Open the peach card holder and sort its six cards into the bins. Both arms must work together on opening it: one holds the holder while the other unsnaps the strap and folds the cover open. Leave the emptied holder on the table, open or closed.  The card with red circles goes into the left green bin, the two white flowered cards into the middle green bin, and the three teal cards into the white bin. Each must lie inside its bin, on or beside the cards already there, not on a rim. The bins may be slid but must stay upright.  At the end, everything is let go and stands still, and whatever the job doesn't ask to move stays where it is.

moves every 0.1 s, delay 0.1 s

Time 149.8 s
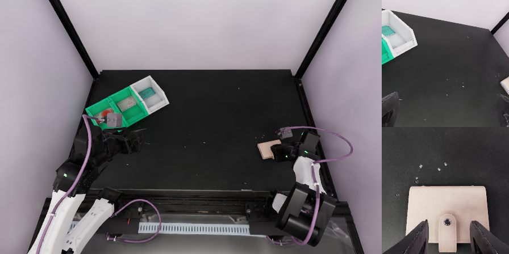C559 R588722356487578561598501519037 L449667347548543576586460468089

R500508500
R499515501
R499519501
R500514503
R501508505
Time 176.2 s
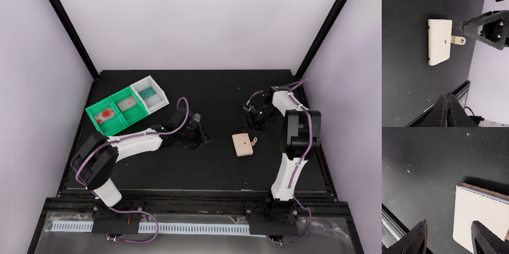C559 R551719375440579488578561511039 L519704356583554513553416512000

R480495498501500498500 L503507500
R475500496500501497500 L503506501
R472506494499502496500 L504505502
R470515493499502494500 L505502503
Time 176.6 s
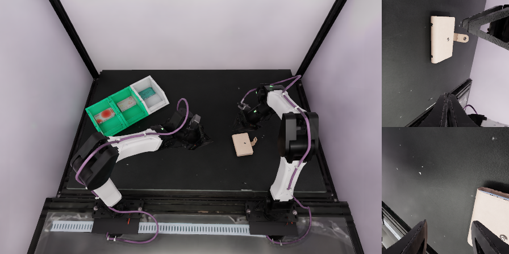C559 R542715375441580488579560514039 L518706356583555512554416512000

R470523491499503491500 L505501504
R474532492499503488500 L504502503
R478537495501504485500 L502501501
R486541498502504484500
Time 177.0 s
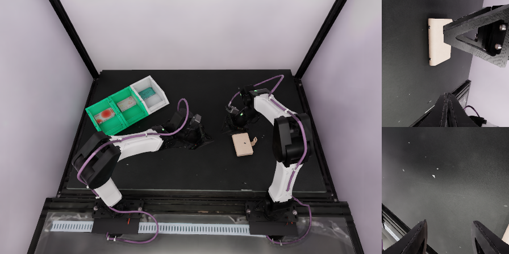C559 R530719371446583487582556515039 L519706357584553513552415510000

R491543500502504485500
R498543502502504486500
R502545502501504487500
R512526502500504488500
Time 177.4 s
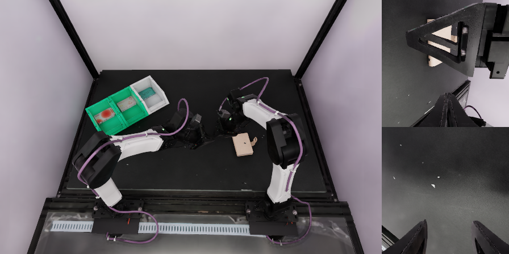C559 R524724371453588491586548516039 L519706357584553513552415510000

R520508501499503488500
R522503501498503489500
R534499503499502490500
R544497506500502490500
